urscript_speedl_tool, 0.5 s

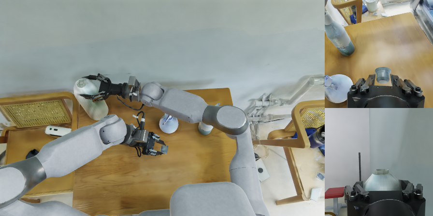R -336 935 522, -99 -3 11, 11 0 99, 79. L 5 1055 285, 60 80 -2, -17 11 -98, 34. Camera 1198, 0 91 41, 100 0 0

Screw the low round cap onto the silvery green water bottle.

speedl(in_tool([0.000, 0.000, 0.000, 0.00, 0.00, 0.00]), a=5) # right
rq_move(142) # right
speedl(in_tool([-0.095, -0.052, -0.261, -0.02, -0.72, 0.35]), a=5) # left
rq_move(255) # left
